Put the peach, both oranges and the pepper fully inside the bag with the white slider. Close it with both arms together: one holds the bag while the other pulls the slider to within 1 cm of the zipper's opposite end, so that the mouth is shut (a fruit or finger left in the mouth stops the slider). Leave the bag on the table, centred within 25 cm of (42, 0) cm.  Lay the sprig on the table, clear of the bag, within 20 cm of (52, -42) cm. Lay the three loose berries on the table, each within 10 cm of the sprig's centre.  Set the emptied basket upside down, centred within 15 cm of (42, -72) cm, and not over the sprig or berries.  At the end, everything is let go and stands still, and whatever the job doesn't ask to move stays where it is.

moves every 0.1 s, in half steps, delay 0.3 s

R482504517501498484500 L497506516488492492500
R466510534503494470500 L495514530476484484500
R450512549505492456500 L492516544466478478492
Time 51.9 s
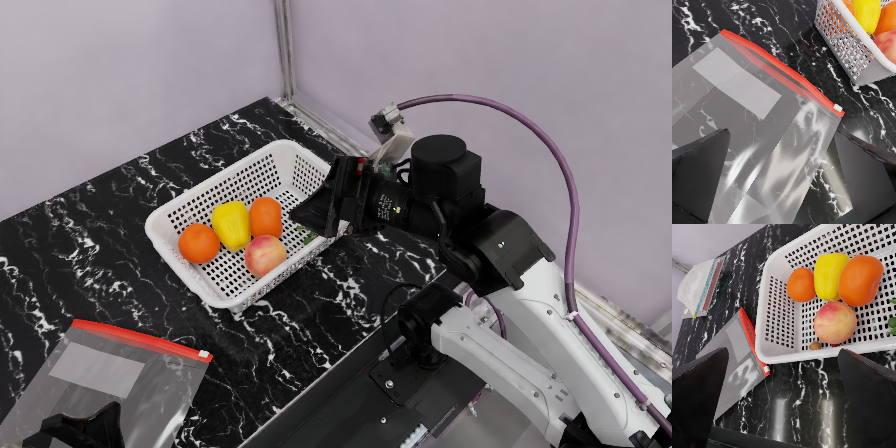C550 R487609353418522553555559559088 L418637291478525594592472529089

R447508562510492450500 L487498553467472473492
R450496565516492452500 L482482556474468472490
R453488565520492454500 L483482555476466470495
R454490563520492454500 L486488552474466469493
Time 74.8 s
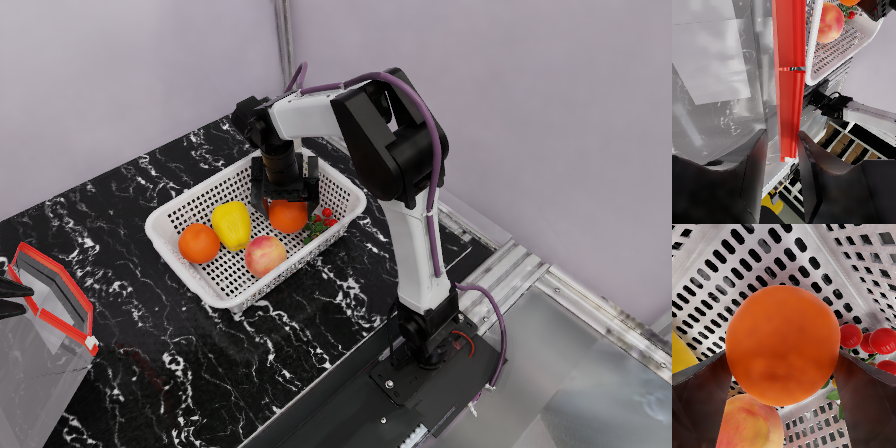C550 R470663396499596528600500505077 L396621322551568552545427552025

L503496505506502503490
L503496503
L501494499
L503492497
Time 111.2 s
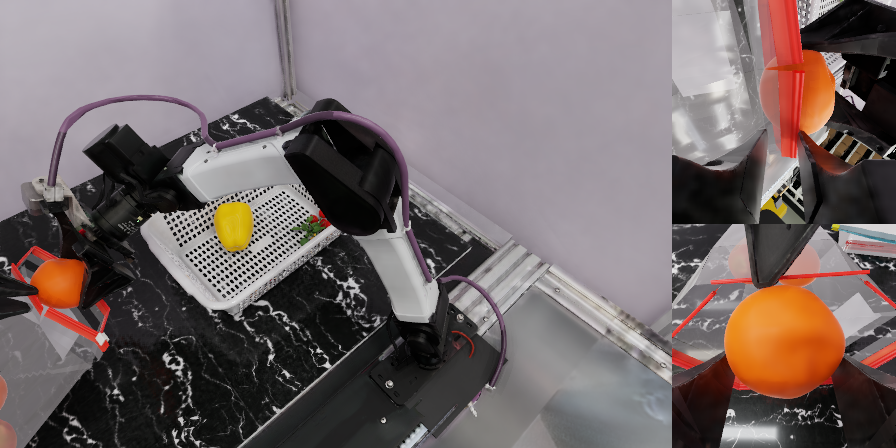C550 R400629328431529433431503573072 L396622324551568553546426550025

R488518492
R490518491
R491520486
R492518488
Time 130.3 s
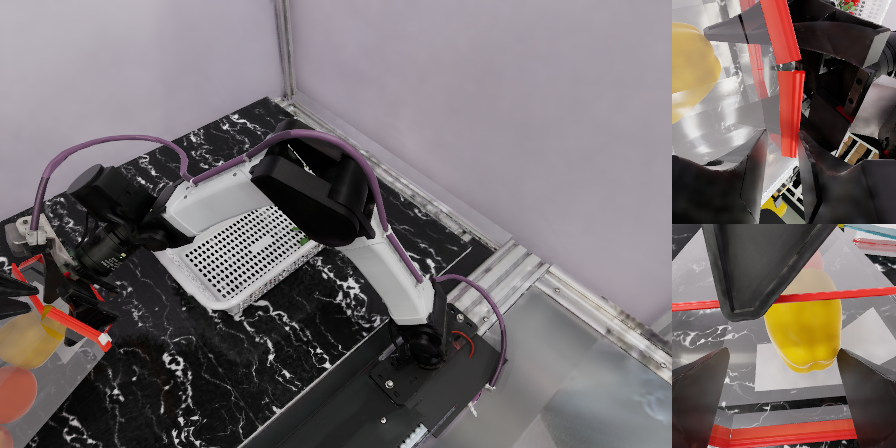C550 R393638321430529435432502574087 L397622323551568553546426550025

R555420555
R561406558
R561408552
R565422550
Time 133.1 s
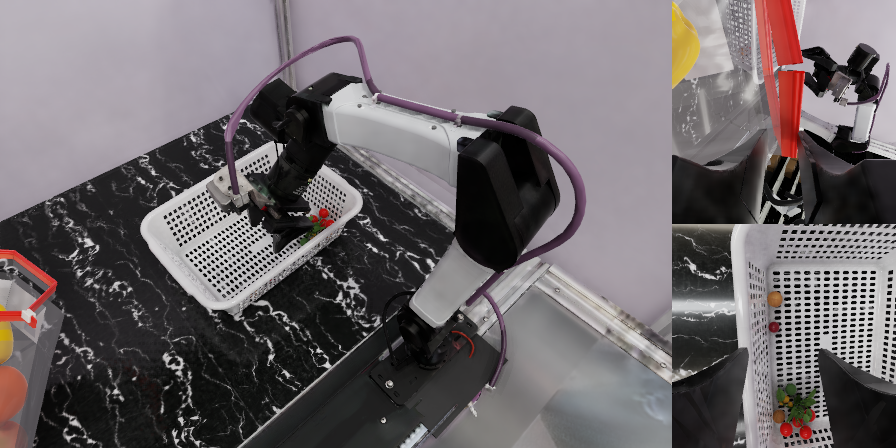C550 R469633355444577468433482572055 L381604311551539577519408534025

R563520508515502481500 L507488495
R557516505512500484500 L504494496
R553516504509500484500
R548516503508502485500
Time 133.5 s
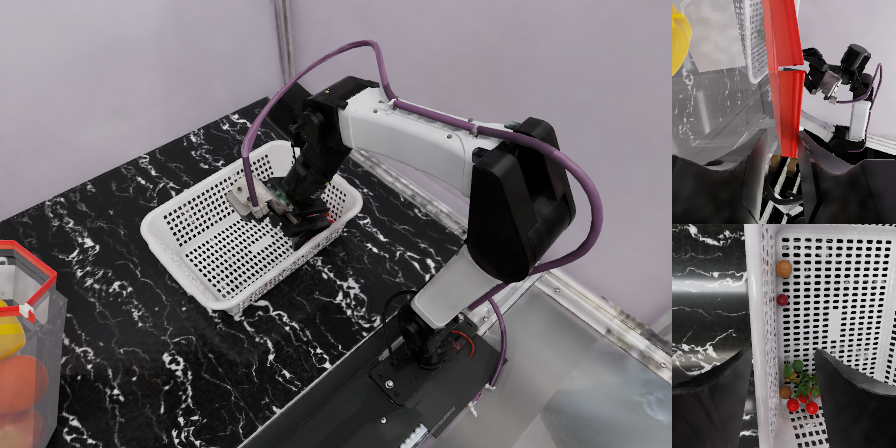C550 R474635357448581472432481571050 L382602311551536578519407531025

R545516500506502484500 L499504499
R545514500508502485500 L499504499
R543514501506502487500 L499504499
R538514499504502487500 L499504499
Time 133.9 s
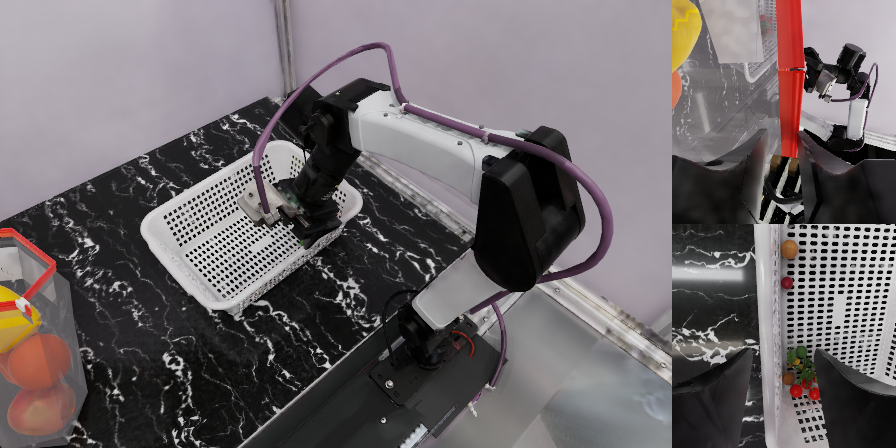C550 R478636358450583476432479570050 L383601310552535578520406529025

R534512498502502489500
R527510497501502487500
R527510497501502487500
R525510496499502489500
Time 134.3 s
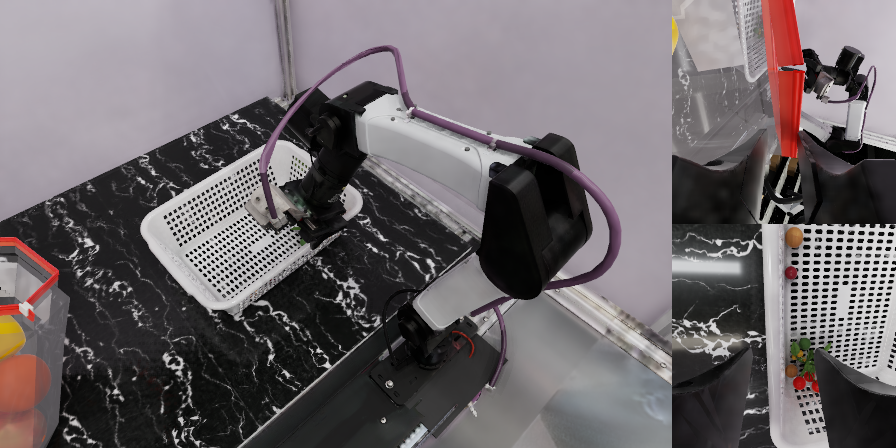C550 R481637358451584478432478570050 L383601310552535578519406529025

R525508496499502489500
R521508495500502492500
R517506496500502492500
R511504497
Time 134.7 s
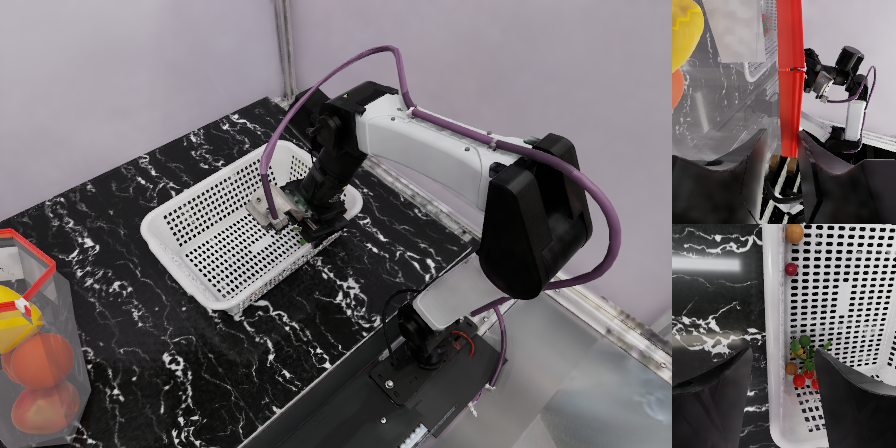C550 R482637359452585479432478570050 L383601310552535578519406529025

hold
hold
hold
R497498500
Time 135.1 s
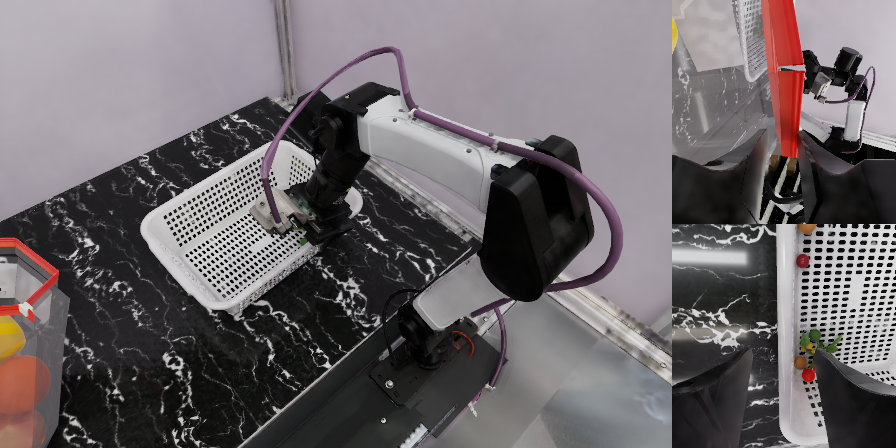C550 R484638358455587479431481570050 L383601310552535578519406529025

R496498502
R496498502
R496498502
hold
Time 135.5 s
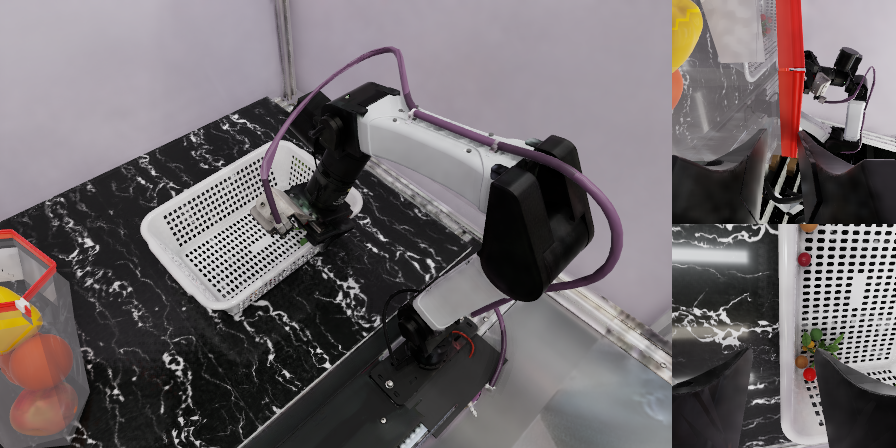C550 R484638358455587479431481570050 L383601310552535578519406529025

hold
hold
hold
hold
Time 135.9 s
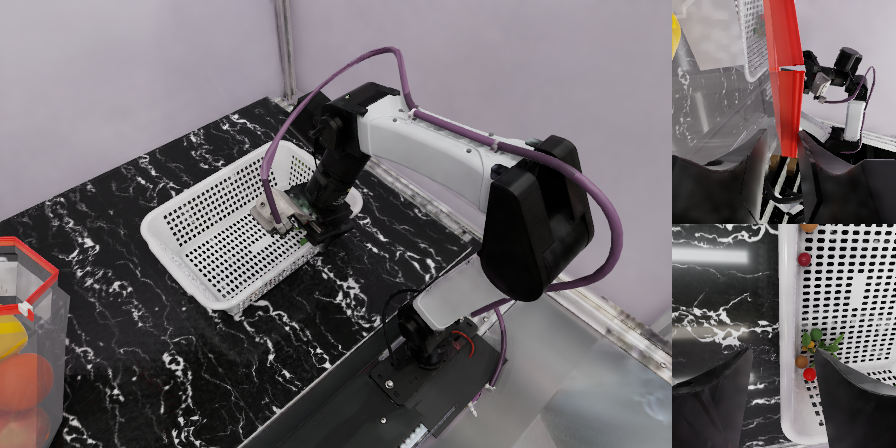C550 R484638358455587479431481570050 L383601310552535578519406529025

hold
hold
hold
hold
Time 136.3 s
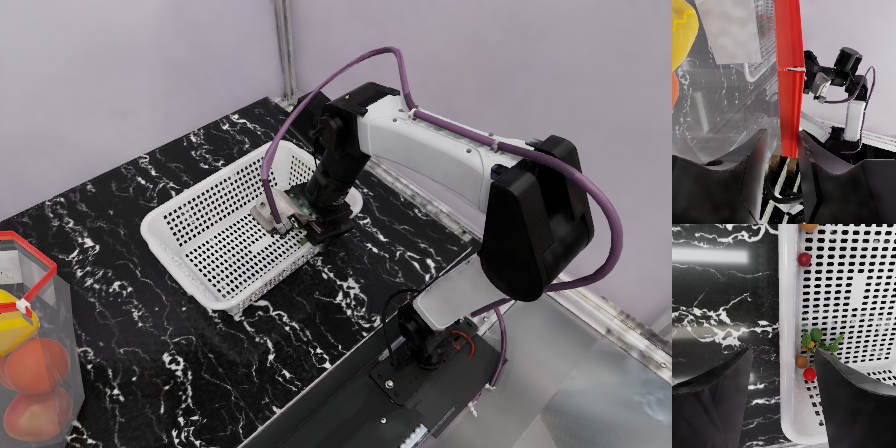C550 R484638358455587479431481570050 L383601310552535578519406529025

hold
hold
hold
hold
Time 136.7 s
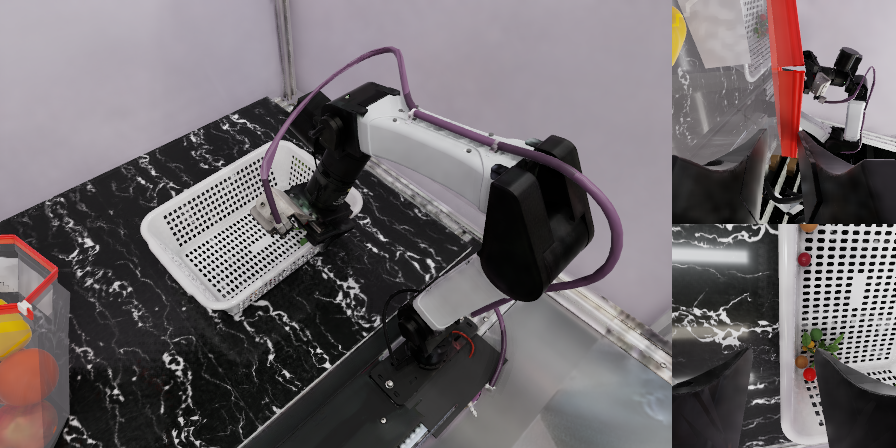C550 R484638358455587479431481570050 L383601310552535578519406529025

hold
hold
hold
hold
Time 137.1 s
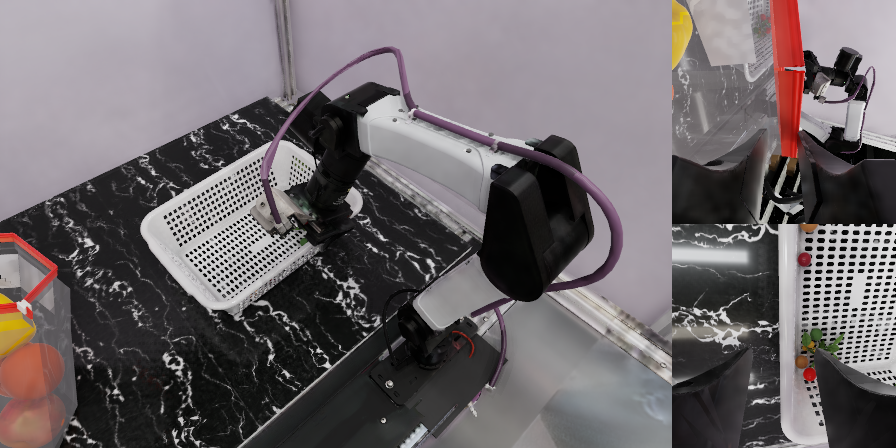C550 R484638358455587479431481570050 L383601310552535578519406529025

hold
hold
hold
hold
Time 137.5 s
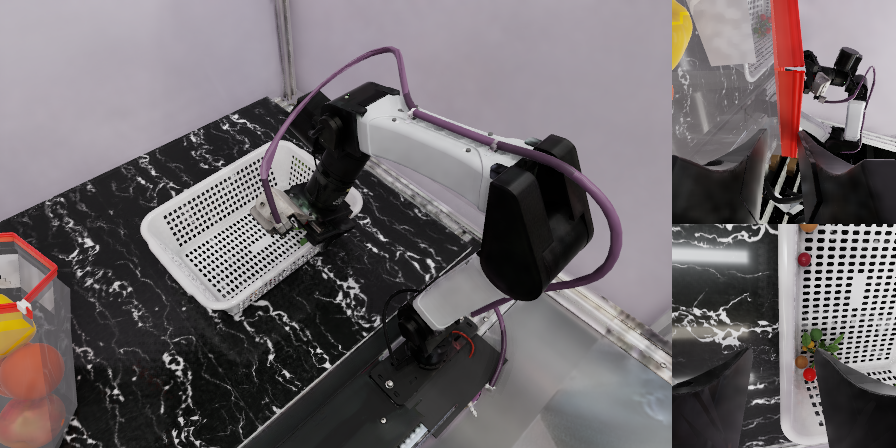C550 R484638358455587479431481570050 L383601310552535578519406529025

hold
hold
hold
hold
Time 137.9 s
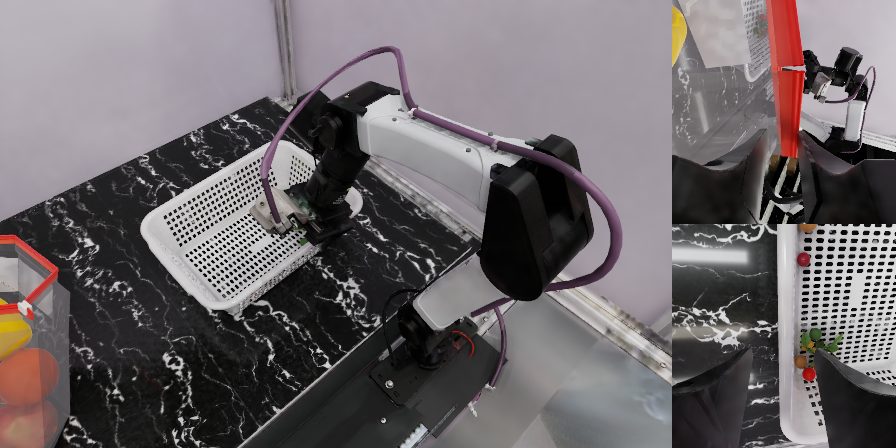C550 R484638358455587480431481570050 L383601310552535578519406529025

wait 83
R491520498
R483534495
R483538495
R481544494
R481542497501500501500
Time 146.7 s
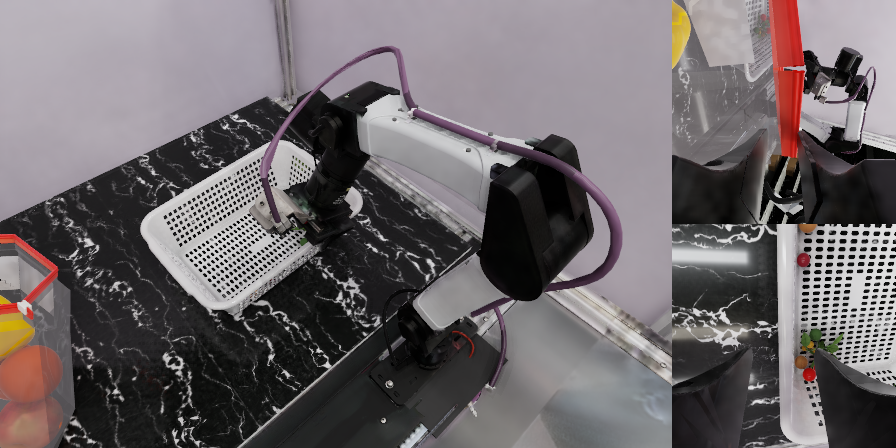C550 R484638358455587479432481570049 L383602310552535578519406529025

R482540500
R484536499
R485532502
R486528501
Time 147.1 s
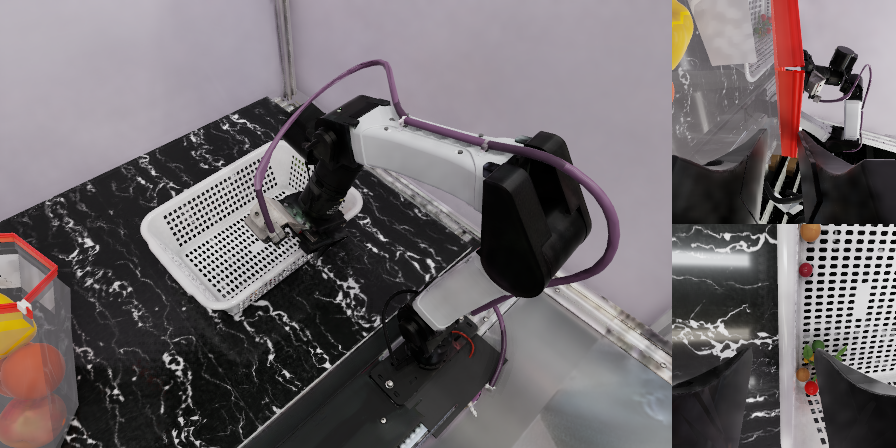C550 R482643357455587478431482570049 L383602310552535578519406529025

R487530499
R489530498
R491530498
R494524500
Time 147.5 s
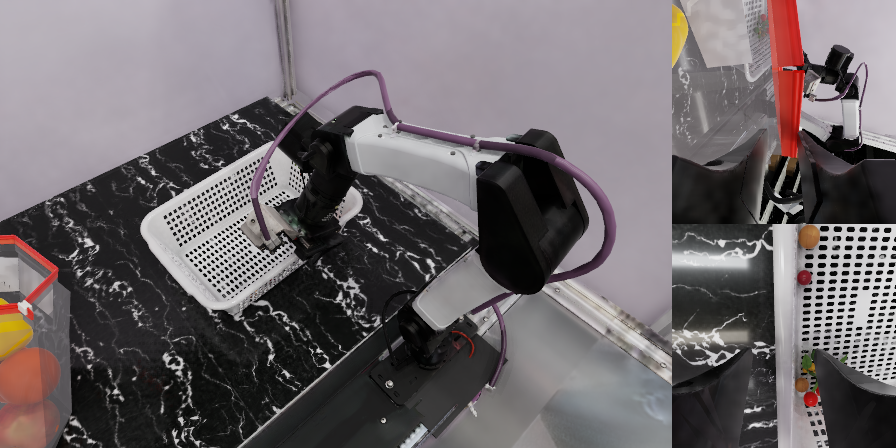C550 R480646357454586478431481570049 L383602310552535578519406529025

R497520503
R500516503
R501516501
R501516501
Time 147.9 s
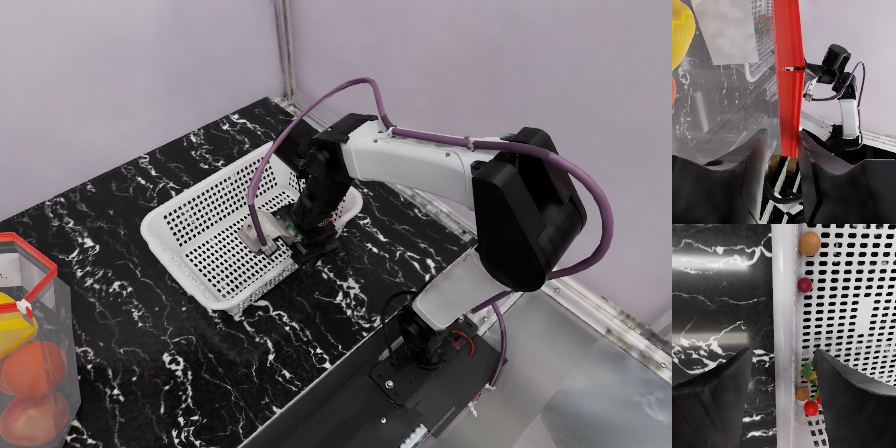C550 R478648356454586478432481570049 L383602310552535578519406529025

R503516500
R503514500503498497460
R502508504503500497460
R500504506504500498461
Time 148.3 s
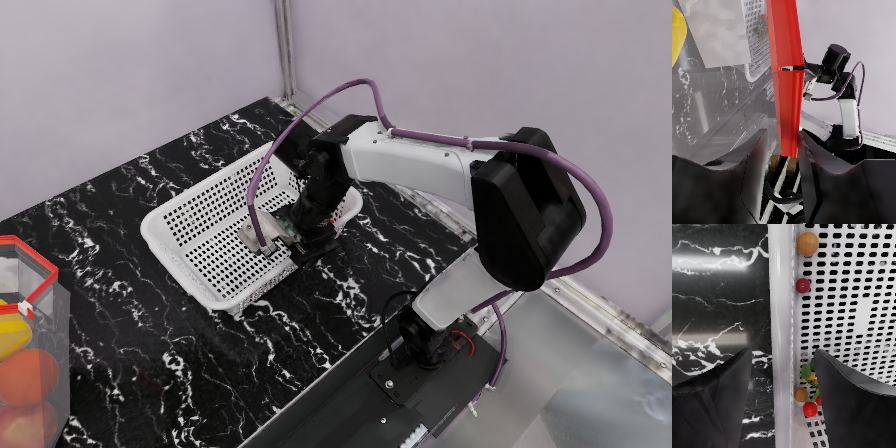C550 R478649356454586478432481570049 L383602310552535578519406529025

R503504503503500497485
R506504500500500497485
R508504500500500497485
R508502500
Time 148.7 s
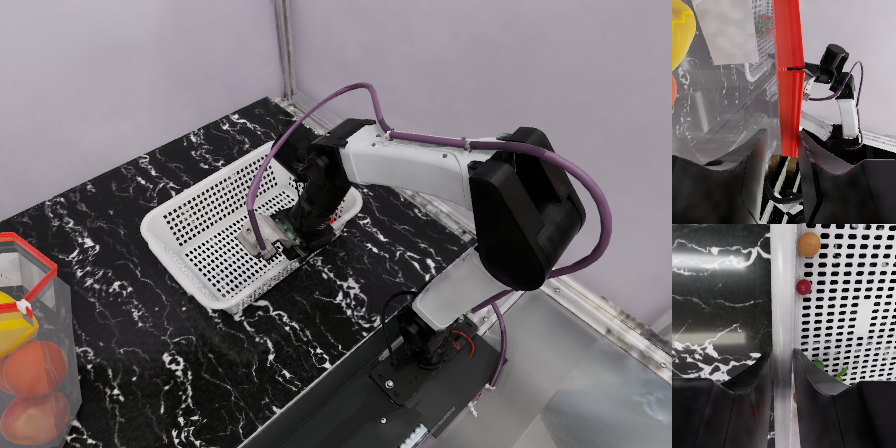C550 R478650356454586479431480570015 L383602310552535578519406529025

R507504498
R507504498
R507502498
R507502498
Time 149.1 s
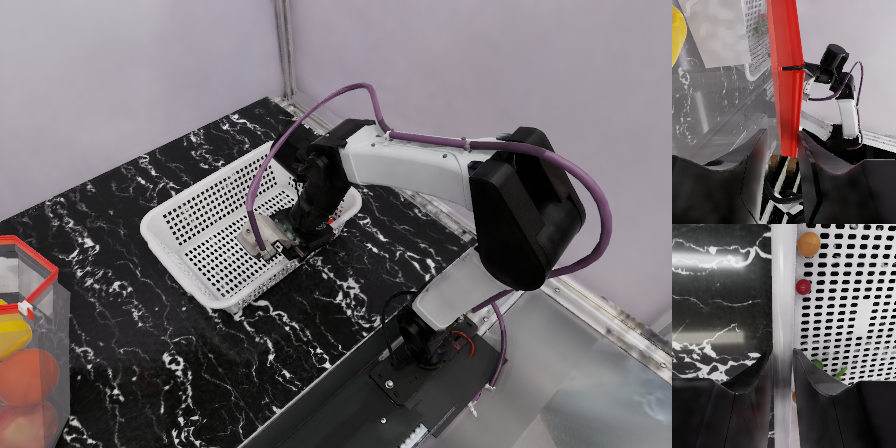C550 R477650356454586479431480569015 L383602310552535578519406529025

R507502498
R504502498
R504502498
R504502498
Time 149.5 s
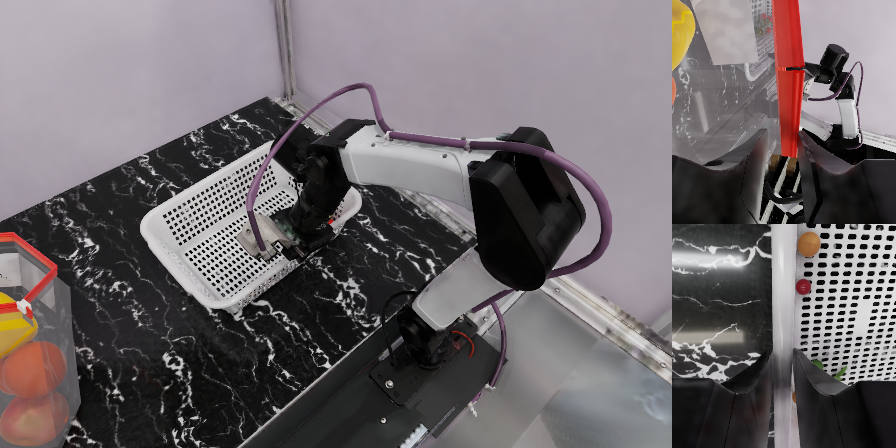C550 R477650356454586479431479569015 L383602310552535578519406529025

R504502498
R504502498
hold
hold
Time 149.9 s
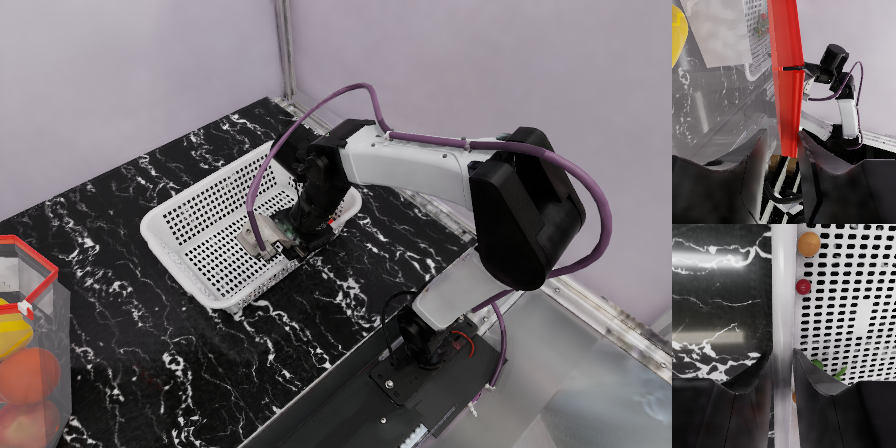C550 R477650356454586480431479569015 L383602310552535578519406529025

hold
hold
hold
hold
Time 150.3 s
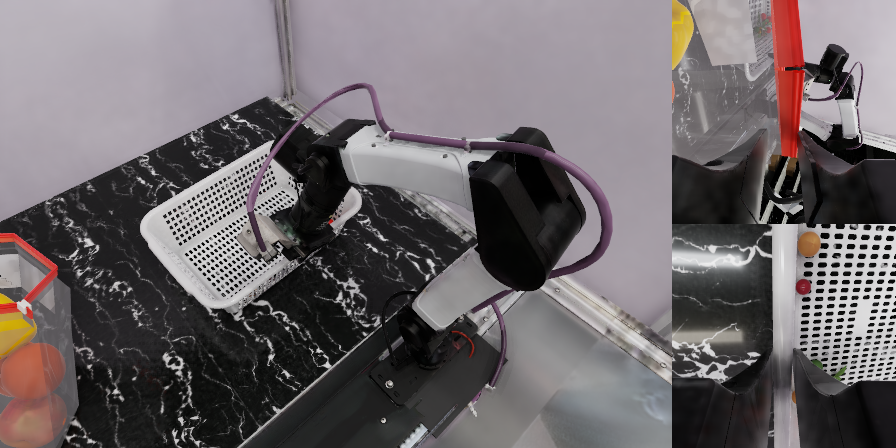C550 R477650356454586480431479569014 L383602310552535578519406529025

hold
R501500496499508499490 L519516517492508506490
R501500493499512499490 L539532535482516514490
R501500493499514499490 L539534538481516515490
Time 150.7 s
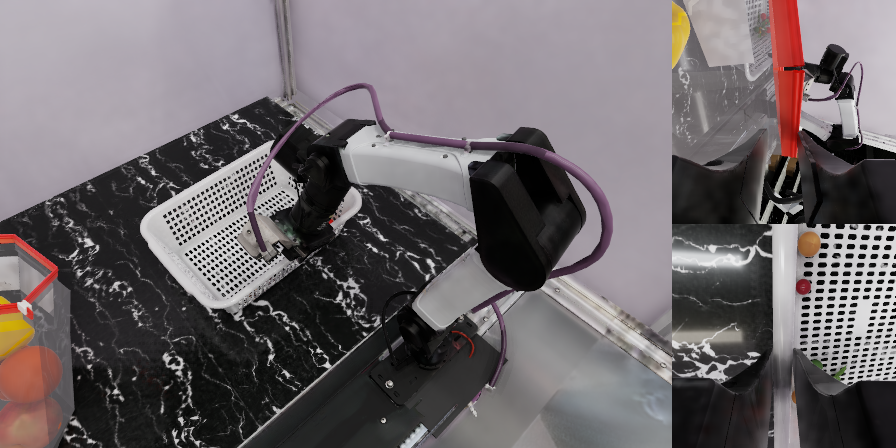C550 R477650356454586480431479569014 L383602310552535578519406529025

R500498492497524497490 L549542547476518521490
R495496490496532499490 L549544544473518524490
R495498490494532497490 L533536535477512522490
R494496492496544499490 L535546539472510526490
